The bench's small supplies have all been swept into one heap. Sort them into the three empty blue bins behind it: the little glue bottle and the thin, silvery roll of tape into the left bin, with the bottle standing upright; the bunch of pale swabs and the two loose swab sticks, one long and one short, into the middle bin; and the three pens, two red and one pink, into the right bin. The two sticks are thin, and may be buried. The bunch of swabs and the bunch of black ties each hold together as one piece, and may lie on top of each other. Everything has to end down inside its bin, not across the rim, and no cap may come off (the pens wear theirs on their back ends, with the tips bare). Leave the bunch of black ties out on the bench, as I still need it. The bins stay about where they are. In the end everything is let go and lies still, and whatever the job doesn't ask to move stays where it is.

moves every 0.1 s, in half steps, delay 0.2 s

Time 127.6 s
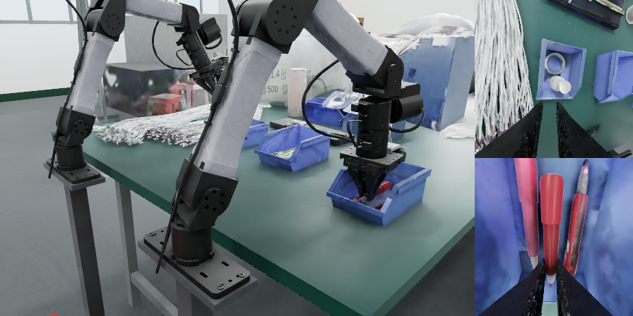C519 R565581423506600505568499427015 L486550547543590502567470432021

R512520505
R511518504
R510518505
R508518503
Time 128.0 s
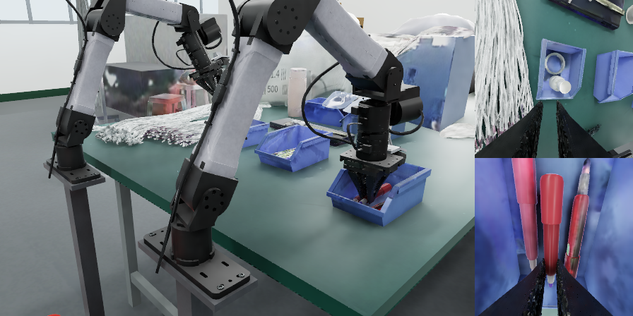C519 R566582423506600505568499427015 L486550547543590502567470432021

R507516502
R506510500
R507502502
R504500502
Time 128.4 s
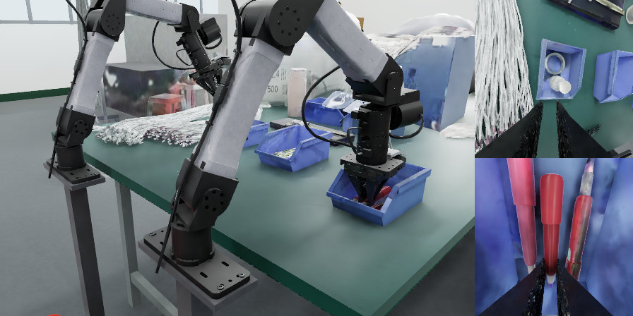C519 R566584423506600506568500426015 L486550547543590502567470432021

hold
hold
hold
hold
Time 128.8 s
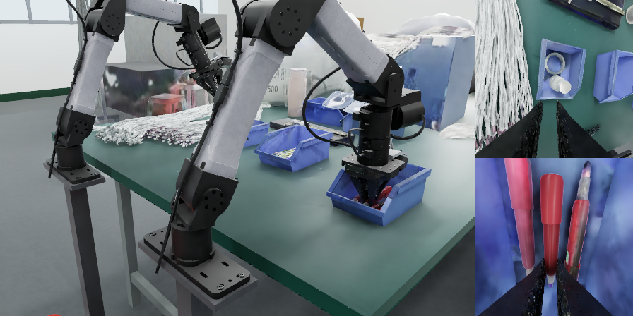C519 R567584424507600507568500427015 L486550547543590502567470432021

R499500499500500500514 L497506481500498503500
R499500499500500500514 L492514461500498506500
R499484499500500500509 L483522438499496511500
R499466499 L482512422503496513500
R499454499 L488496426508494509500
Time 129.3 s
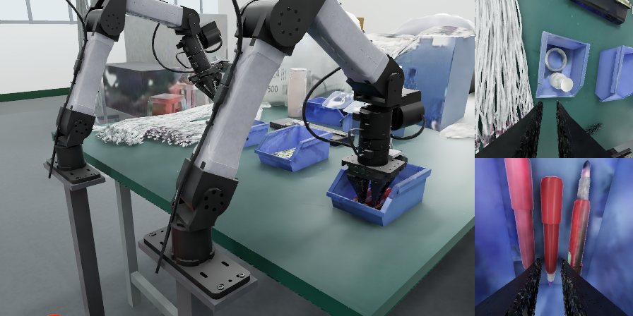C519 R567584424507600507568500427028 L484556542538593498568471433021

R501424501 L487492434511492506500
R504394502 L485498438509490508500
R504374502 L483506438509488510500
R497390497 L487502458508490506500
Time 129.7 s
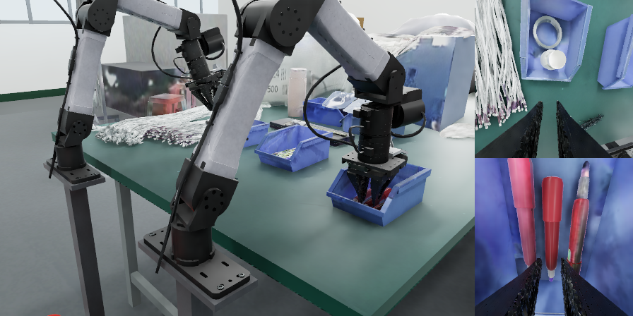C519 R567582424506600506568500427028 L482558529532595498569475432021

R488388492 L486502457508490506500
R484384490 L484504455509488508500
R486372491 L480508441508488509500
R488388492 L486502454508492506500
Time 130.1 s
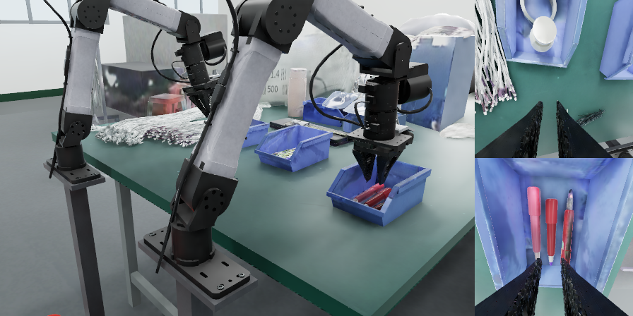C519 R569571425507600507568500427028 L481561519526597498571480433021

R482418489 L485504452508490506500
R477446486 L482506449509488508500
R481458487 L477512440508488512500
R488456492 L477512429508490512500
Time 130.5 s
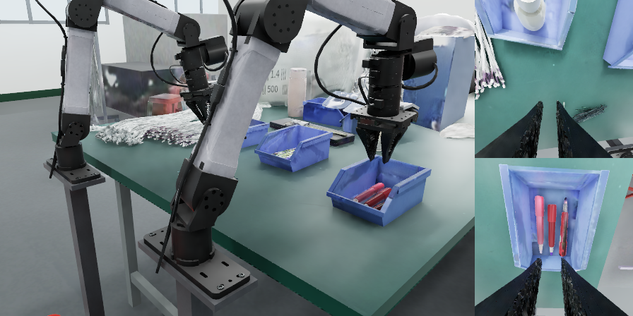C519 R569561425506600507568501427028 L478564508519598500574485434021

R492456494 L477514432508488512500
R492456494 L471514437508486512500
R496458496 L476506460507486507500
R499468496 L478504472507488507500
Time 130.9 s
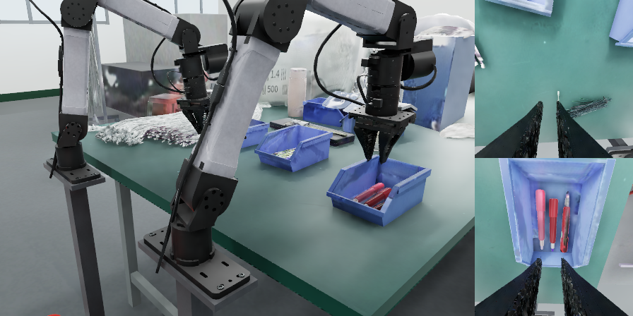C519 R568560424505600506568501427028 L477568496513599500574491433021

R500484497 L479500476508488506500
L477502475507490507500
R501506499 L479504473507492507500
R503506500 L480502480505492506500
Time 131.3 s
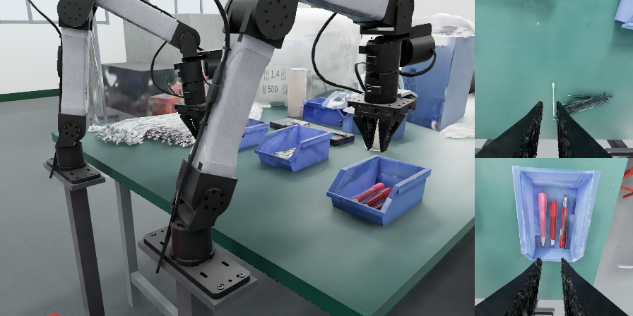C519 R567555424508599507568500427028 L476570489509600501576494435021

R503506500 L478502487505492506500
R503506500 L478502490507492507500
R503506500 L478502490507494507500
R503506500 L477504489507494507500
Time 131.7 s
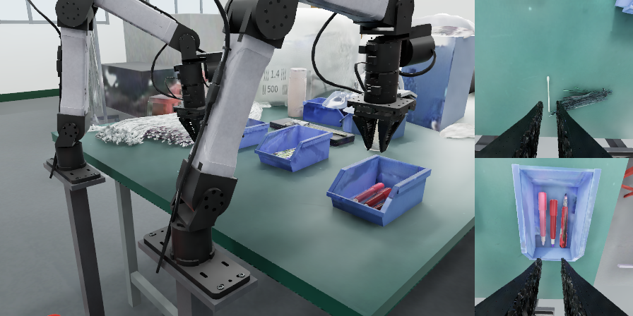C519 R567555424508599507568500427028 L475570485508600501577495437021

R503506500 L475504490507496507500
R503506500 L476504497507496507500
R501506501 L479502503507496507500
R501506501 L478500506505496506500
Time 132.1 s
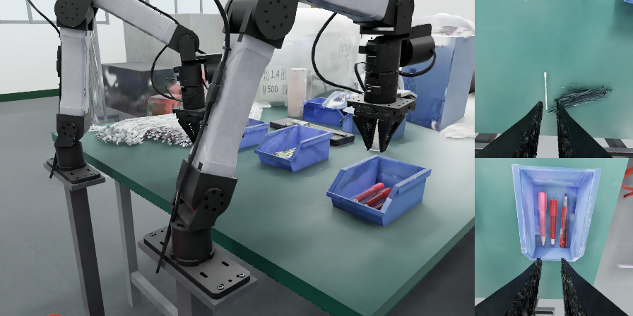C519 R567555424508599507568500427028 L475571483507600502577495437021

R501506501 L480500507505496506500
R501506501 L478500506505496506500
R501506501 L478500506505496506500
R501506501 L480500504505496506500
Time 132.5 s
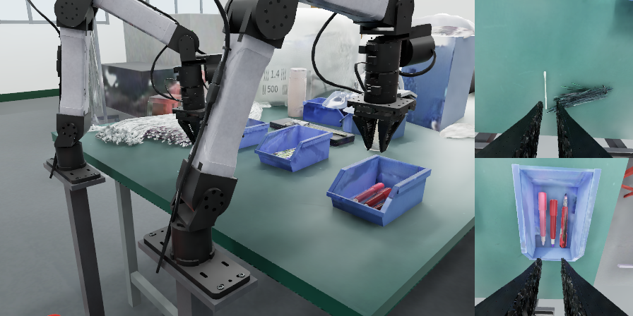C519 R567555424508599507568500427028 L475571483507600502578496437021

R501506501 L484496503504498504500
R501506501 L489494502
R500506500 L493494501
R500504500 L494498500
